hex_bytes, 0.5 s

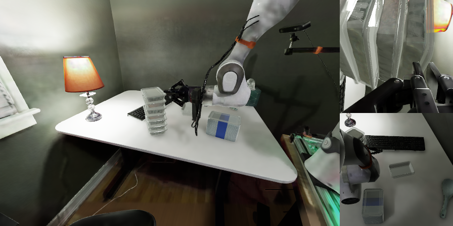R -16 195 604, -93 6 35, -10 -99 -9, 13. Camera 414, 0 45 89, 100 0 0

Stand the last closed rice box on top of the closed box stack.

6CB9275499A18FC7CF74D
